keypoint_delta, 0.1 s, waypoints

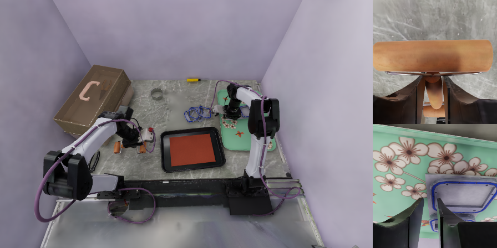R 315 837 540, 2 100 -1, -13 2 99, 21. L -240 769 329, 35 94 1, 6 -1 -100, 23. Camera 862, 2 86 50, 100 -2 0

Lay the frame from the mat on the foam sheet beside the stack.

R491465500500500499498499508 L500500500499500522501500477
